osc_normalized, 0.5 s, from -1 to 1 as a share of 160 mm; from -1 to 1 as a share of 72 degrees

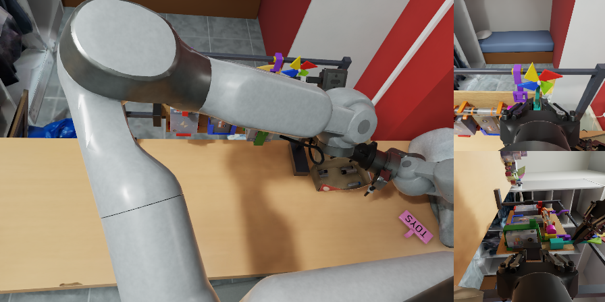R 499 -148 198, 55 84 -1, 3 -1 100, 31. L 535 -84 321, 82 -8 -56, -9 -100 1, 16. Camera 15 232 873, 53 -20 -83, -16 -98 14

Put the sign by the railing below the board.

[0.000, 0.000, 0.000, 0.000, 0.000, 0.000, 0.33, -0.114, 0.007, 0.096, -0.004, 0.000, 0.000, 0.33]
